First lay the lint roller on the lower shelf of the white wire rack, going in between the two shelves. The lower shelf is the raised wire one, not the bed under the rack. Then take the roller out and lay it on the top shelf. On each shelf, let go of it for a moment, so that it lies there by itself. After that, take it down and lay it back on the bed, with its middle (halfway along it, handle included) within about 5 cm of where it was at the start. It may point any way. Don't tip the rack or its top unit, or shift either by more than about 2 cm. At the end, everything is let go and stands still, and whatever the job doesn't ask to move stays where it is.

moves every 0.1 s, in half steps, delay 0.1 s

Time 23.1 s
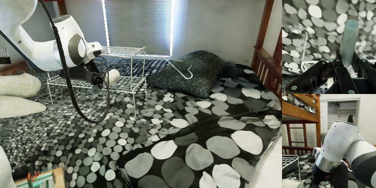C528 R445592448515591539407500536022e417477325

R470420417506500497490
R471386423506500497490
R475362426
R482344448
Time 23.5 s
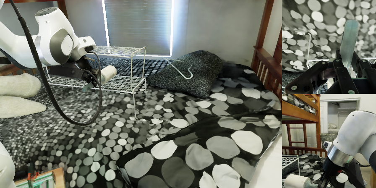C528 R442582439517589541408499538022e408475311

R486338469
R497346508
R503354546494492505490
R511394577493490507490
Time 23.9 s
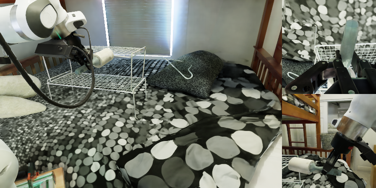C528 R441559433520588543408501540022e401477295

R515430599491490507490
R521462612489490509490
R519486594487490508490
R523498600487490506490
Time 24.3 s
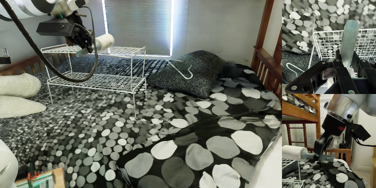C528 R443547442518588543408500539022e404476299

R524502604486490504490
R525502614488488503490
R517500595491490505490
R519502598491490505490
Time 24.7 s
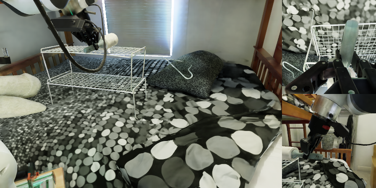C528 R447547453516590540407500537022e410475311

R522502602489490505490
R525500614489490505490
R517500597491492505490
R520502600491492505490
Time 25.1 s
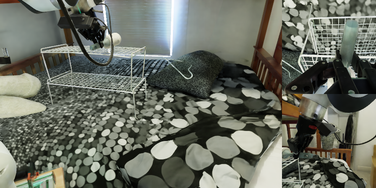C528 R451548464515591538406501535022e416476322

R522504604491492505490
R523502612491492505490
R517502597493494507490
R516512591493494507490
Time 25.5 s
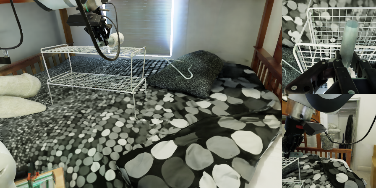C528 R454548475514592536405502532022e423479333

R514518583493496507490
R509520577493496505490
R504516566494496505490
R500518556494496505490
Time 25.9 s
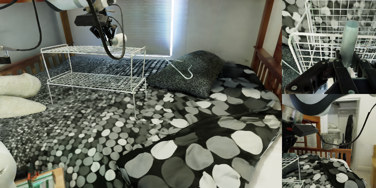C528 R457551483513593535405502531022e428483342

R497518547496496504490
R499516540496498504490
R496514535496498504490
R496512533496498504490
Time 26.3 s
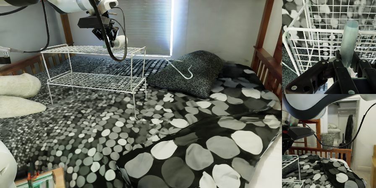C528 R458554487512593534405501531022e430486347

R496514533
R496514533
R497516530
R495510529
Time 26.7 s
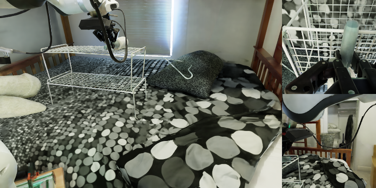C528 R459556489512593534405501531022e431487348

R495506527
R495504525
R495504523
R495504523
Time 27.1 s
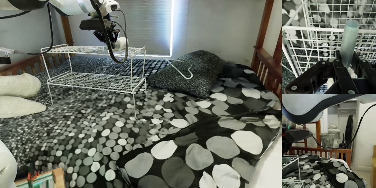C528 R459557490512593534405501531022e431487349

R494504519
R496502515498498502539
R497502508498498502539
R498500504500498502539
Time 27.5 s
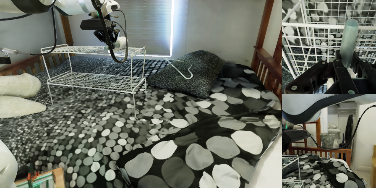C528 R458557492511594533405500530027e432489352

R500496500500498500530
R502492498500500500521
R502490496500500500511
R502494496
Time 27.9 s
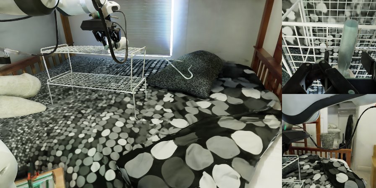C528 R458558493510594533405500530061e432490353

R500496496
R499500494
R499500494
R499500494
R499500494
R499500494
R499500494
R499500494
R499500494
R499500494
R499500494
R500500496
R500500496
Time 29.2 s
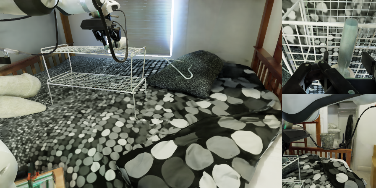C528 R458557493510594533405500530062e432490352

hold
hold
hold
hold
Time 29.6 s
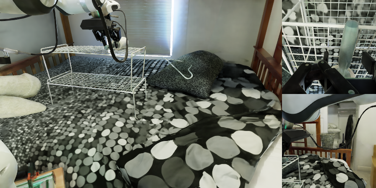C528 R458557492510594533405500530062e432489352

hold
R500500502502498500460
R500500502502498500460
R500500502502500500460
R500500504502500500460
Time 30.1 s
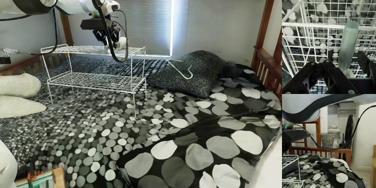C528 R458557492510594533404500530043e432489352

R500500504502500500461
R498500504502500500471
R498500504502500500478
R500500504502500500478
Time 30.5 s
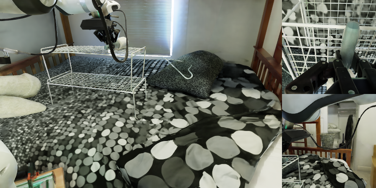C528 R458557492510594533404500530022e432489352

R500500502502500500478
hold
hold
hold
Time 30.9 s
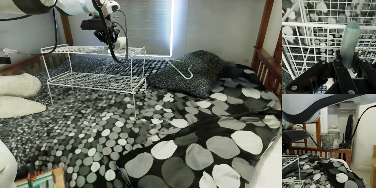C528 R458557492510594533404500529022e432489352

hold
R499462488502500500490
R497426476506502497490
R510422450506502497490
R526432427506504495490
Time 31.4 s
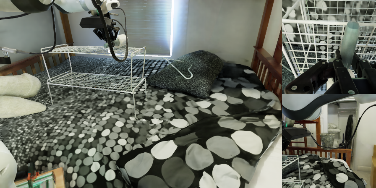C528 R458553492510593536405499530022e431488349

R534456414504506496490
R546482408504506496490
R548498410504506498490
R552508410504506498490
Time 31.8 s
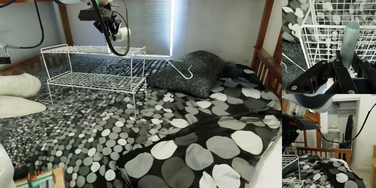C528 R463545481513592538406499533022e428482340

R540508431504506498490
R540504431504506496490
R540502429506506495490
R547502420506506495490
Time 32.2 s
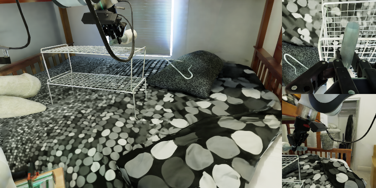C528 R470547470515591539407500536022e424478331

R537500435504504498490
R539500433504504498490
R541502433506504497490
R548504424506506495490
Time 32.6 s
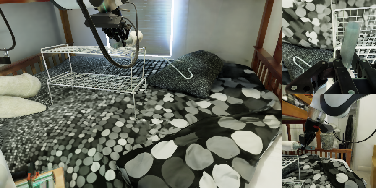C528 R477548460517590540408500539022e421476325

R537502439504504496490
R537508437504504498490
R535512438506504497490
R542518431506506497490
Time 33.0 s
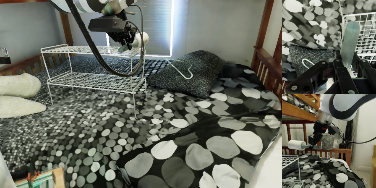C528 R483549451519589541409500542022e418475319

R534514444504504498490
R532522444504504498490
R530530446504504498490
R535540440504506498490
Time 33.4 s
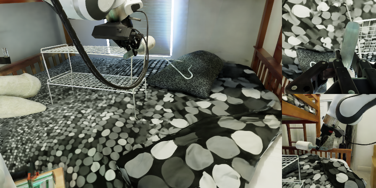C528 R489553441521588542411500545022e415475315

R527532455
R525540457504504498490
R522548461
R522562459504504498490
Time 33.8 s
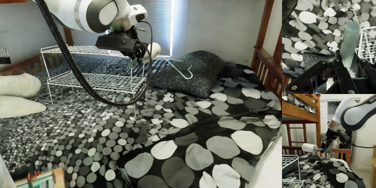C528 R494561433523588542412500548022e414475313

R517546470
R513554476
R510560483502502498490
R512574483
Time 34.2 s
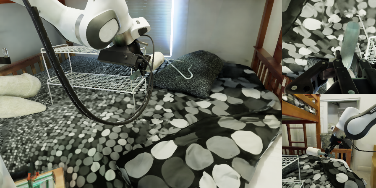C528 R496570427525587542414500551022e415475312

R511560491
R510570499500500500490
R509574505
R509588507500500502490
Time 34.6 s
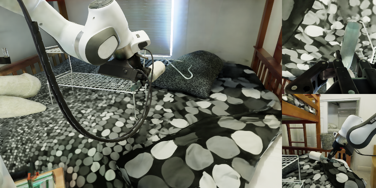C528 R496580423526587541415501552022e416475314

R507570509
R506576513498500502490
R504578518
R500588518
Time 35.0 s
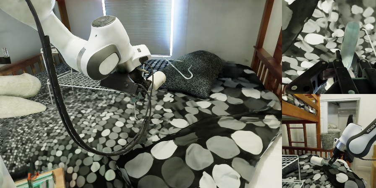C528 R496591421526588540415500553022e421476319

R500572520
R498578520500500500490
R497582523
R494592521500500500490
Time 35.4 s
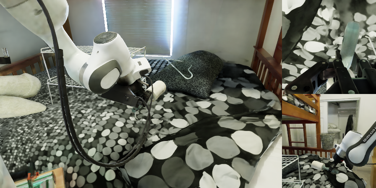C528 R496602420526588540416501554022e427477325

R494576521
R497582523500502502490
R499584522
R498596520500502502490
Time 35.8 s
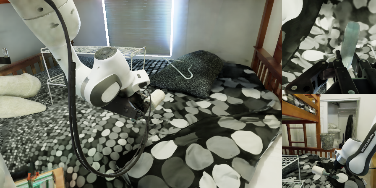C528 R494614420526588539416501554022e433480332

R501578522
R499584522
R501586524500500502490
R501596528
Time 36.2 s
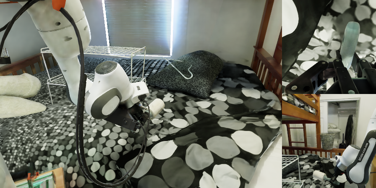C528 R493625418526589538417501555022e439485340

R503580530
R506580532500502500490
R506574534
R506568534
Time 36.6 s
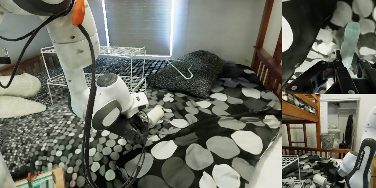C528 R492636417525589537417501556022e445491347

R506564534
R510548531
R512542531
R512536531
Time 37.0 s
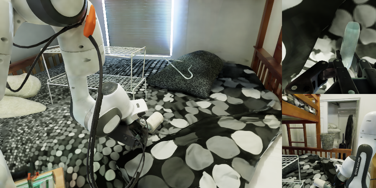C528 R492643417526590536417501556022e448495352

R509534529
R509530529
R507530527
R507530529
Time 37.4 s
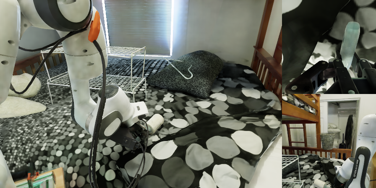C528 R492646418526590536417501556022e450498354

R507532527
R507532527
R507528527
R507522527
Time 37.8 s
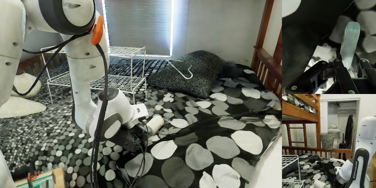C528 R492648418526590536417501556022e451500355

R509518529
R509514527
R507512527
R507514525
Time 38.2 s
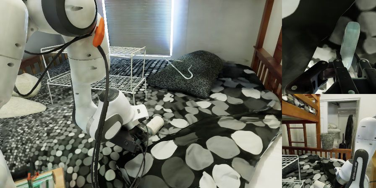C528 R492649418526590536418501557022e452501356

R505514524
R502512518
R501506510
R500502504
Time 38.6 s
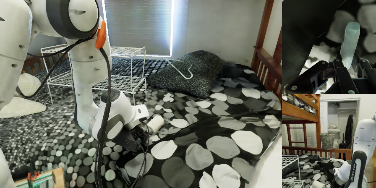C528 R493650421526589537417501556022e452503358

hold
hold
hold
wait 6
R500498498500500502523
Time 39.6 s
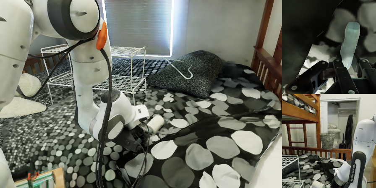C528 R493651421526589537417501556022e452503358

R500498498500500502523
R500498498500500502523
R500498496500500502515
R500498496500500502506
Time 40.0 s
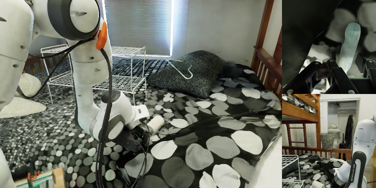C528 R493651421526589538417500556042e452503358

hold
R496498498
R494498499
R494498499
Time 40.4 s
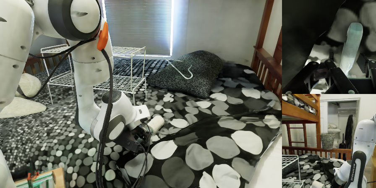C528 R494651421526589538417500556045e453503358

R496498498
R498498496
R500500496
R492476487
R485452478
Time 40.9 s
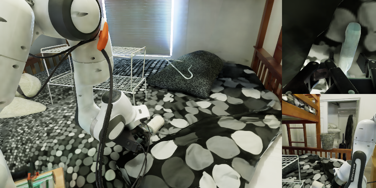C528 R493650421525589538417500556045e453502357

R474416463
R466390452
R459370442498502500540
R457362437498502500540
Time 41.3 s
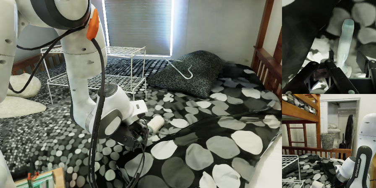C528 R491641418525589538417500556046e448495351

R466396450498502500540
R474434465498502500531
R483470478498502500521
R491492491500502502512
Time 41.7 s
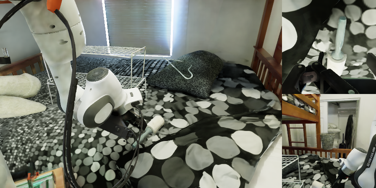C528 R487626412526589538417500556081e437484338

R494502499
R498504502
hold
R502502504
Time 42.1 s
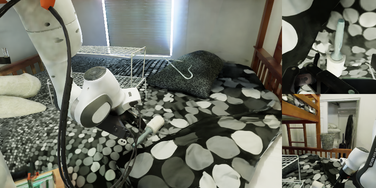C528 R486626411525589537417500556088e436482336

R502502502
R502502504
R502502504
R502502504
